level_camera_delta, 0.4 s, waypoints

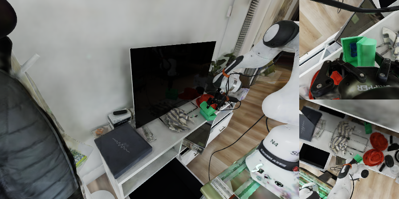R 566 621 872, -23 97 -3, -97 -23 -10, 87. Camera 1222, 1 52 85, 100 -2 0

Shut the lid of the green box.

R514508510500498498501
